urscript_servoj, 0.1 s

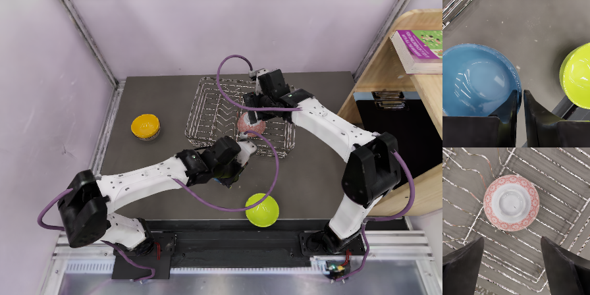R joints 29 103 86 -31 7 5, 419 -91 161, 63 23 -74, 35 -94 1, 70. L joints -56 84 56 -24 0 -6, 198 0 112, 34 -53 -78, -78 -62 7, 6. Camera -110 20 854, 49 3 -87, 0 -100 -4
servoj([0.5097, 1.7946, 1.5089, -0.5454, 0.1240, 0.0929]) # right
rq_move(53) # right
servoj([-0.9837, 1.4579, 0.9841, -0.4156, -0.0022, -0.1005]) # left
rq_move(237) # left

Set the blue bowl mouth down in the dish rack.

servoj([0.5810, 1.5331, 1.2609, -0.4357, 0.1929, 0.1247]) # right
servoj([-0.8479, 1.2861, 0.9340, -0.4082, 0.2093, -0.3015]) # left
rq_move(255) # left
